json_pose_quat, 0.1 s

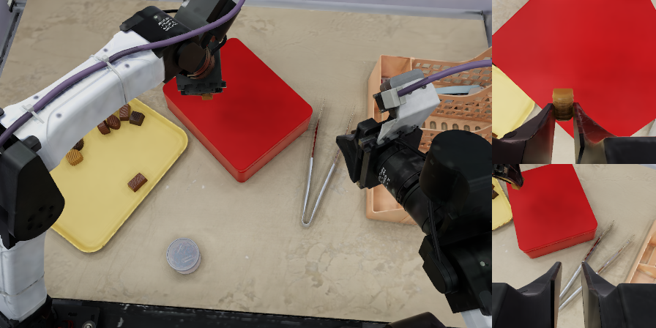R 278 -176 263, 82 45 -35, 46 -88 -4, 18. L 421 55 142, 50 -1 -87, 11 -99 7, 19. Camera -3 -43 808, 38 2 -92, 7 -100 1
{"right": {"position": [0.278, -0.176, 0.263], "rotation": [0.152, -0.800, -0.185, -0.550], "gripper": 0.018}, "left": {"position": [0.421, 0.055, 0.142], "rotation": [0.020, 0.964, 0.063, 0.259], "gripper": 0.019}}

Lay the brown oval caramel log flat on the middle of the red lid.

{"left": {"position": [0.434, 0.022, 0.132], "rotation": [0.029, 0.969, -0.021, 0.245], "gripper": 0.002}}
